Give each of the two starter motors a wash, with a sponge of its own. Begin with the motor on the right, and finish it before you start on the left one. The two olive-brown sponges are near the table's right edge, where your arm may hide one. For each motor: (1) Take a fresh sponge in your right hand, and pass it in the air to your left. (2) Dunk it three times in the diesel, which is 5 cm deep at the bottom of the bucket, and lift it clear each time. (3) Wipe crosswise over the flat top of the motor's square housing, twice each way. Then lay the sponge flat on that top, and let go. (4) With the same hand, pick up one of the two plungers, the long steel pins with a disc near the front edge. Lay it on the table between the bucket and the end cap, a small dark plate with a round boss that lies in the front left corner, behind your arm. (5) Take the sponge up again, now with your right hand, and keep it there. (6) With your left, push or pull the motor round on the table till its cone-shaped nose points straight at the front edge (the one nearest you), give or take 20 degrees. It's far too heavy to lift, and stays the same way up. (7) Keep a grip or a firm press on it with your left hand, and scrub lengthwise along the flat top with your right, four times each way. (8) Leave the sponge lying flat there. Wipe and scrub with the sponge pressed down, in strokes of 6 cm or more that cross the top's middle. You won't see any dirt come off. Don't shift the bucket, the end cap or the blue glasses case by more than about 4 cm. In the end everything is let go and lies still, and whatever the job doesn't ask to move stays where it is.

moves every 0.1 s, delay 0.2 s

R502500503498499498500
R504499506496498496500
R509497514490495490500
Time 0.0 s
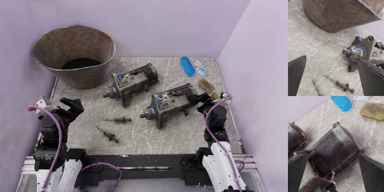C559 R581697365507519598586548485088 L422669340477527594580451534089

R515493522485491484500
R519490531480486478500
R520493534476482475500
R520501534474477474500
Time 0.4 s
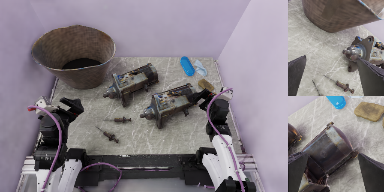C559 R586696370507531595591537481088 L422669340477527594580451534089

R521507532473475474500
R522515530472472476500
R523516530472469478500
R523521531472467480500
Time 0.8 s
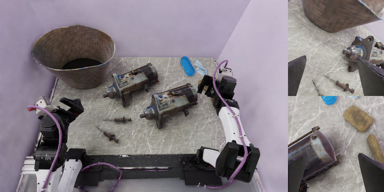C559 R595697383501555583599512491088 L422669340477527594580451534089

R524526529471466482500
R524535529472463487500
R525541529473461491500
R525551530474460496500
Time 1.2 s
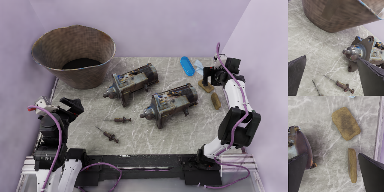C559 R605702397492576565598495518088 L422669340477527594580451534089

R522558528475460499500
R505559518480468501500
R489557507484475502500
R482536491489484503500
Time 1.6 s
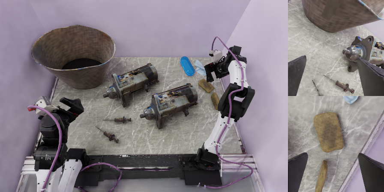C559 R617718413480588543587496549088 L422669340477527594580451534089

R485511493495490503500
R487496499499493502500
R490494500500495502500
R490494499500496503500
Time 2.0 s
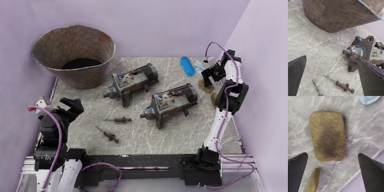C559 R616729411476592531582502558088 L422669340477527594580451534089

R490497498499496503500
R490498497499497503500
R493498499500498502500
R496500499
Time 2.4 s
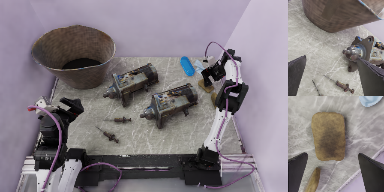C559 R615727411475592531580502560088 L422669340477527594580451534089

hold
hold
hold
hold
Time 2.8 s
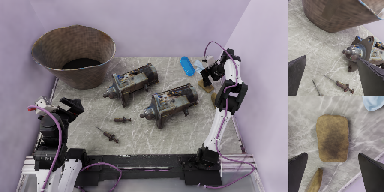C559 R613727411473591531579503561088 L422669340477527594580451534089

hold
hold
hold
R502498501
R502497502
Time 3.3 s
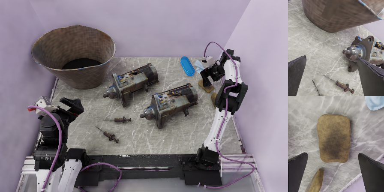C559 R613728410472591530579504561088 L422669340477527594580451534089

R502496502
R499501506
R495506511501499500500
R492514516
R489522521501498500500
R487529521
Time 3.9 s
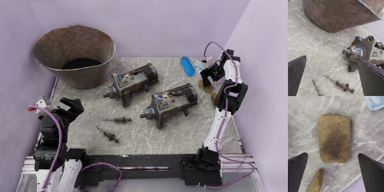C559 R613728411473591530579503561088 L422669340477527594580451534089

R488534517
R492528512
R496520510
R498514508
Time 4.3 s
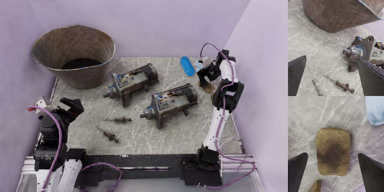C559 R609733415472591530577503564088 L422669340477527594580451534089

R498514506
R498514504
R497514503
R497514502497501500500
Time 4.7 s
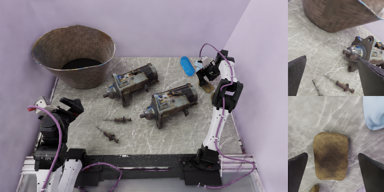C559 R609734417472591531577502564088 L422669340477527594580451534089

R497514502497501500500
R498513502
R499507502
R501499502
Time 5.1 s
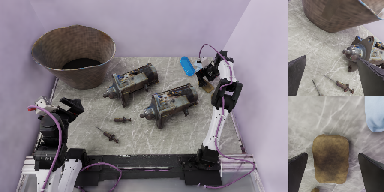C559 R608738417471591529577504564088 L422669340477527594580451534089

R503495502
R503495500
R502498498
R502498498
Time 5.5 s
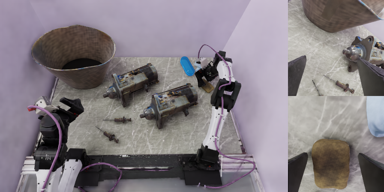C559 R608738418471591530577504563088 L422669340477527594580451534089

R501498498
R501498498
R500498499
R500498499
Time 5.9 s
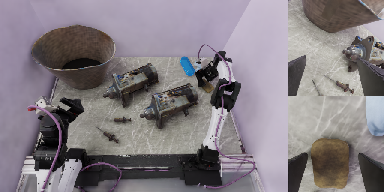C559 R609738418472591530578503563088 L422669340477527594580451534089

R500498499
R500498499
hold
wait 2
R500498501
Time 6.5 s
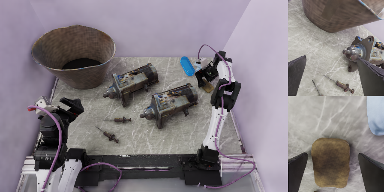C559 R609738417472592529578504563088 L422669340477527594580451534089

hold
R500498501
R500498501501500500460
R500498501501500500460
R500498501501500500460
R500499500501500500482
R500499500501500500483
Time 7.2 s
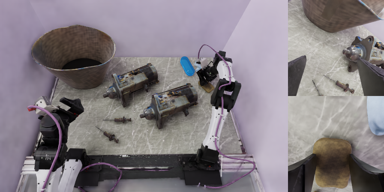C559 R609738417472592529578504563053 L422669340477527594580451534089

R500499501501500500483
R500495500 L503499501500501499500
R500490501 L505499502501501498500
R500478501 L512498506502503495500
R500466500 L519497509502505492500
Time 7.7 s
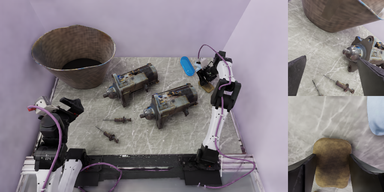C559 R609738417472592529578504563053 L422669340477527594580451534089

R497451500501501502490 L529495514504507488500
R494446496500503503490 L534493519505507485500
R479443487500508511490 L541489522507508482500
R465447478500513518490 L543486524508508479500
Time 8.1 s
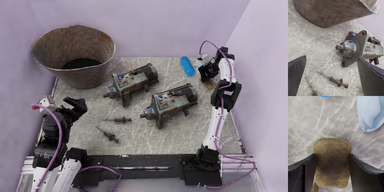C559 R609728420473591533578500563053 L429669341487528595580446527089

R447447470501518527490 L545483526508508477500
R436438473505522532490 L547481526508509475500
R430433483510524535490 L549480526507511475500
R428433491511523537490 L552479525507513474500
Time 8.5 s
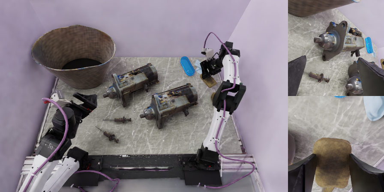C559 R601713412467587536585511552053 L442669347502527596572433517089

R428440493507521540490 L555477524506515474500
R429446493503518543490 L558477522506516473500
R429451491499514545490 L560475521506517473500
R428452488497510547490 L560475520505518473500
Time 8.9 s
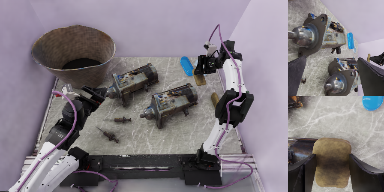C559 R579691403451569554587537532053 L456668357518524595557418510089

R428450487496507547490 L559473519505518473500
R428448486496505547490 L558471518504519473500
R428449485494501546490 L559468516504519473500
R428450484492498545490 L559464514503520472500
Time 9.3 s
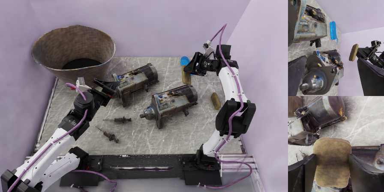C559 R560682398436551558572566521053 L470669364533522592542410506089

R429453484489493543490 L557459512504519473500
R430457482486489542490 L554450511506519473500
R431460480484486540490 L546449508507516476500
R431462478484485538490 L540453506506515478500
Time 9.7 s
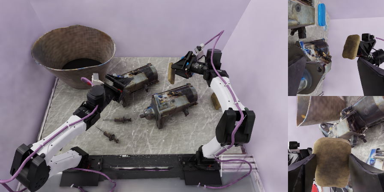C559 R536669391419525553535593512053 L487672372551520584524403509089

R435469480489489530490 L530457501506512483500
R440477484493493522490 L523460499506510486500
R461487494497497513490 L516464496507507489500
R481495505498502508490 L512467495507506491500
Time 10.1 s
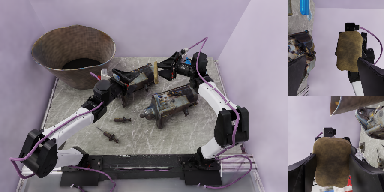C559 R517661383409506540508600501052 L495669375560514579512401509089

R496502513499504504490 L510471495507505493500
R502507516499505502490 L509473495506504494500
R502509515499504501490 L508475496506504495500
R501510514499504501490 L508476496506503496500
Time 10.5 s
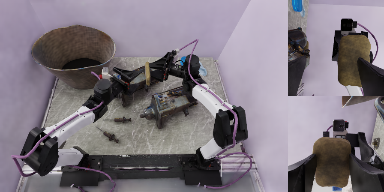C559 R508656379407499536499600500052 L496667375562511578508401507089

R501510513499503500490 L507478496505503496500
R501508509 L505484497504502497500
R501503504 L502492498
L500499500
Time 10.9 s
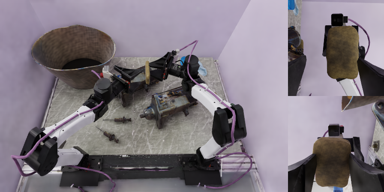C559 R509659382408500538499600498052 L498661374565505576504400502089

R500498498
R500498498
R500499498
R500499498
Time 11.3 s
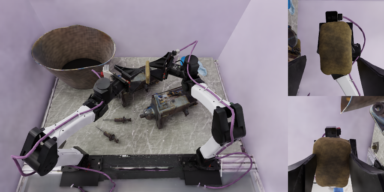C559 R509659383408499539499600498052 L499660374565504576504400502089

R500499498
R500499498
R500499498
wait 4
R499502498
R498505497
R492505495
R486503494
R483498494
R481496494
R484496496
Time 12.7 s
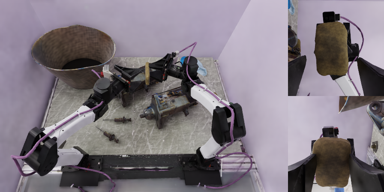C559 R508661382408501539499600497052 L499660374565504576504400502089

R489497498503502501490
R493496500503502501490
R495497501503502501490
R496497500
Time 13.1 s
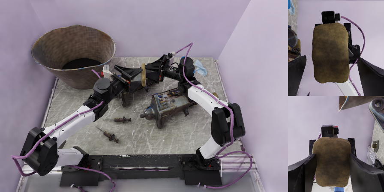C559 R504661380408501538499600497052 L499660374565504576504400502089

R496497500
R496497499
R496498499
R497498499
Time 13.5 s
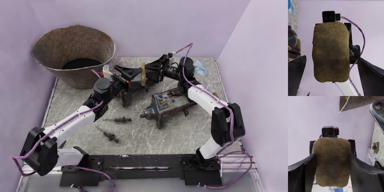C559 R504661381408500539499600498052 L499660374565504576504400502089

R498499499
hold
hold
hold
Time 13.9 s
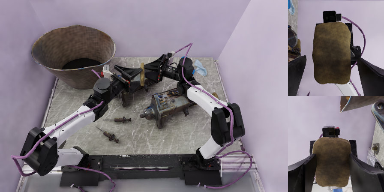C559 R503660380408499540499600499052 L499660374565504576504400502089

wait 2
R499500499
L500500500500500500492
R498500499 L499500500500500500492
L500500500500500500460
L500500500500500500460
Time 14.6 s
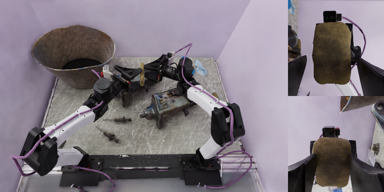C559 R503660380408499540499600499052 L499660374565504576504400502084

L500500500500500500463
L500500500500500500484
L500500500500500500484
L500500500500500500484
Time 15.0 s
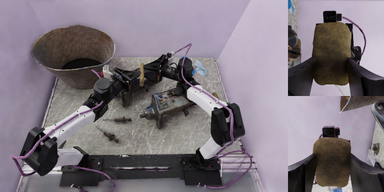C559 R502660380408499540499600499052 L499660374565504576504400502053

R500500501500500500537
R500500501499500500537
R500500500500500500531
hold
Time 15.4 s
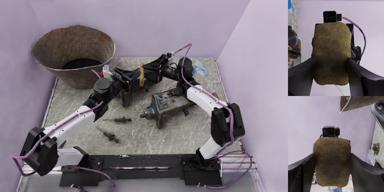C559 R502660380408499540499600499071 L498661374565504576504400502053

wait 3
R503500499 L497499500
R506500498 L493499499
R516500494 L484499499
R525500491 L476499497
R536498486500500499500 L464497498501499501490
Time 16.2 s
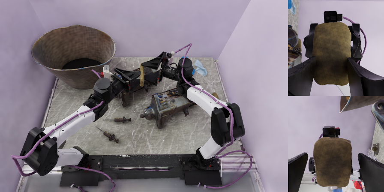C559 R502661380408499540499600499088 L498661374565504576504400502053

R544497484501501499500 L458496496501499503490
R550500482501506495500 L454486503502497510490
R554507480499511490500 L451480510503495518490
R558513481498519485500 L448470521504491527490
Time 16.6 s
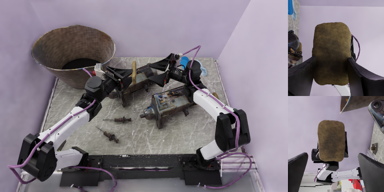C559 R515659377411498545499600502088 L486658376562504579505400501052

R563518483497525481500 L446458527506489533490
R565526486494529477500 L444464530504489538490
R568533490490531475500 L442481533500488542490
R569539493486531472500 L440504535494488544490
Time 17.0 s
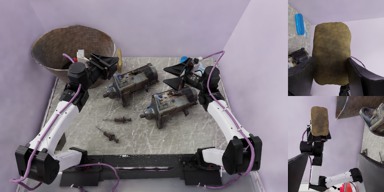C559 R530656371420504560510599507088 L471643384551508586524403495052

R570542492483530470500 L439516534491488545490
R570537490482528469500 L437519533491489545490
R571531486482526468500 L434518533491489546490
R572529483481525467500 L432521532491490546490
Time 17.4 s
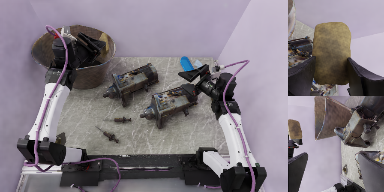C559 R550661368446523581534594496088 L454635396534523591558419499052

R572529481479524467500 L431524531490491546490
R571529479476521467500 L430535530487492545490
R572527478474520468500 L429541530485493545490
R572527477472517468500 L433548528483495541490
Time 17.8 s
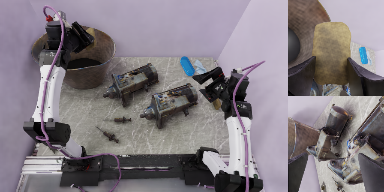C559 R573666364483547587559575471088 L435639410510540591588453511052

R572528477469516469500 L437552526482496538490
R566527476469514472500 L447557520481498529490
R560522476470512475500 L456558516481499522490
R546517479476509481500 L467561511480500513490
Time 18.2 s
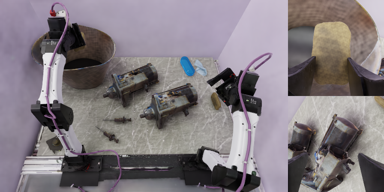C559 R591669361510563577570551449088 L421653421493553585597484518052

R534511481482507485500 L475562508480500507490
R521507485488505491500 L481563504480500503490
R513505489491503495500 L485564500479499500490
R508504492493503498500 L489562495480499499490
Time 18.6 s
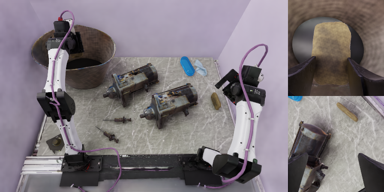C559 R603674357529573562572526436088 L413673427486567573598500519052

R506503494495502500500 L491559491480499498490
R505503495495502500500 L493556486481499497490
R504503496496502501500 L494554483481499497490
R503503497496502501500 L495550482483500497490
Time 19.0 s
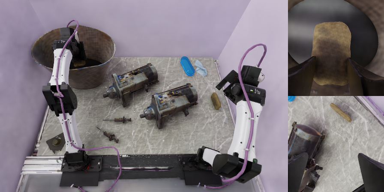C559 R605674356532574559572522434088 L411696427487582556598503519052

R502503497 L497548481484500497490
R501502498 L499546480485500497490
L499548478485500497490
L499546478486500497490
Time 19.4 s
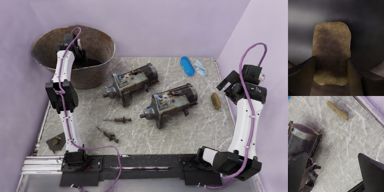C559 R606675355532576556571520433088 L411708425488588546598503519052

L499543480488500497490
L498532485492500498490
L497523489494500498490
L497514493496500499490
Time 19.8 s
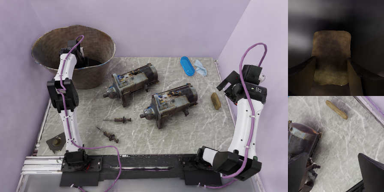C559 R606675355532576556571519433088 L411721420490594534598504518052

L497510495
L496508495
L496507495
L497507494
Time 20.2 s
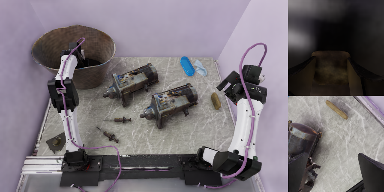C559 R606675355532576556571519433088 L412723419491594533598503518052

L496507494
L497506494
L498506495
L499505496
L501503497
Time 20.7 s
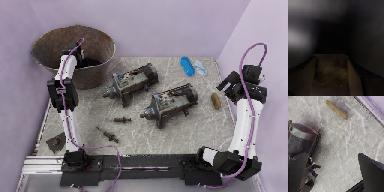C559 R606675355532576556571519433088 L410724419491594532598503519052

L501502498
hold
hold
hold
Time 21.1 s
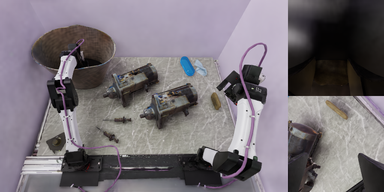C559 R606675355532576556571519433088 L410725418491595531598503518052

L500491502502500500490
L500482505504500500490
L499465511508500501490
L498447516512500502490
L497440519514500503490
L497441518513500503490
L499465507507500502490
L500485498502500501490
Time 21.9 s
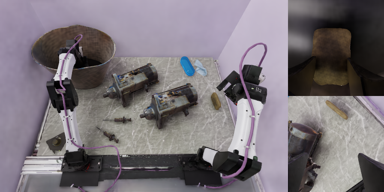C559 R606675355532576556571519433088 L410715423490592539598503518052

L501514489496499500490
L502531484492499499490
L502530486493500499490
L501521494497500499490
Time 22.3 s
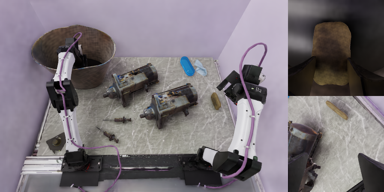C559 R606675355532576556571520433088 L410719420491594533598503518052

L500508502
L500502505
L499490507504499501490
L498481509506499501490
